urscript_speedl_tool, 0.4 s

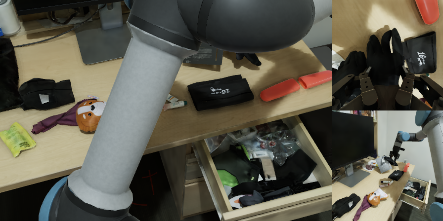R 214 742 870, -34 94 2, -17 -4 -98, 56. Camera 851, 0 78 63, 100 0 0

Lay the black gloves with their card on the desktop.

speedl(in_tool([0.005, -0.001, 0.012, 0.00, 0.00, 0.00]), a=5)
rq_move(204)
